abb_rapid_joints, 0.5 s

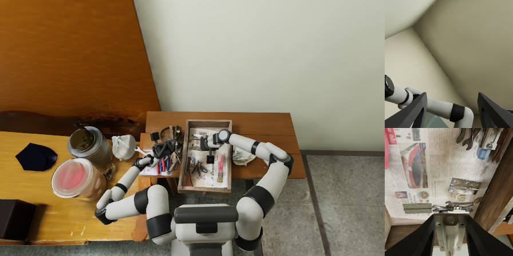R joints -67 37 -77 -94 -49 -29 -50, 454 -42 155, 24 12 -96, -3 99 12, 32. L joints -6 64 -25 -112 113 31 -90, 380 148 372, 8 -54 84, -49 71 50, 53. Camera -106 23 1278, 53 1 -85, -2 -100 -3
T_ROB_R: MoveAbsJ [-66.7,36.8,-76.6,-94.2,-49.0,-28.9,-49.7], vmax, fine, tool0;
T_ROB_R: g_MoveTo 31.6;
T_ROB_L: MoveAbsJ [-6.3,63.7,-25.0,-111.6,113.2,31.4,-90.1], vmax, fine, tool0;
T_ROB_L: g_MoveTo 53.4;

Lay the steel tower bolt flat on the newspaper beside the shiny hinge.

T_ROB_R: MoveAbsJ [-55.6,25.5,-78.0,-80.1,-56.8,-20.4,-53.5], vmax, fine, tool0;
T_ROB_R: g_MoveTo 0.0;
T_ROB_L: MoveAbsJ [-3.3,62.1,-20.3,-112.5,112.9,33.9,-88.2], vmax, fine, tool0;
T_ROB_L: g_MoveTo 54.8;
